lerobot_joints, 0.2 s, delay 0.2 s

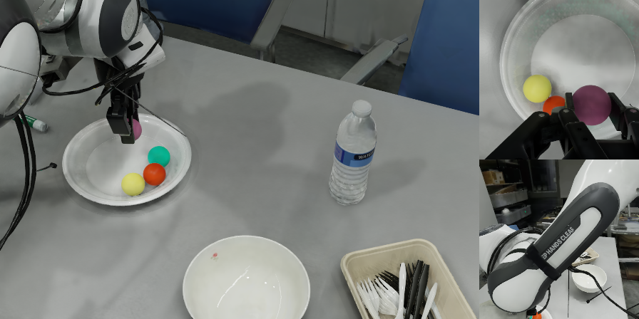R joints 16 43 10 -91 -10 132 87, 633 289 92, -1 -1 -100, 83 55 -1, 39. Camera 105 -353 835, 56 43 -71, 61 -79 0
{"j1.pos": 16.0, "j2.pos": 43.3, "j3.pos": 10.3, "j4.pos": -90.5, "j5.pos": -10.2, "j6.pos": 132.3, "j7.pos": 87.4, "grip.pos": 44}

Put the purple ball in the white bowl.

{"j1.pos": 15.8, "j2.pos": 43.8, "j3.pos": 10.3, "j4.pos": -90.0, "j5.pos": -10.2, "j6.pos": 132.3, "j7.pos": 87.0, "grip.pos": 43}
